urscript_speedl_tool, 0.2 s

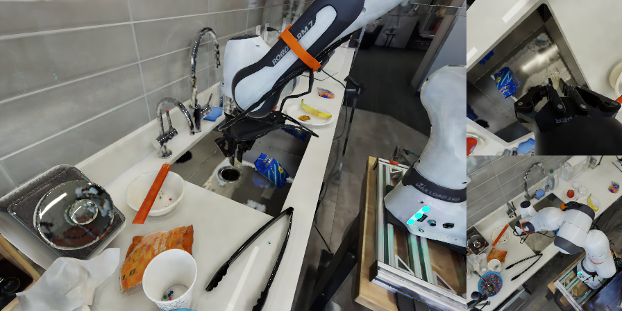R 33 432 553, 2 100 0, -88 2 -48, 24. Camera 677, 3 60 80, 100 -6 0

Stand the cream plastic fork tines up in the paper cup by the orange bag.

speedl(in_tool([0.093, 0.091, -0.191, -0.04, 0.41, 0.23]), a=5)
rq_move(217)
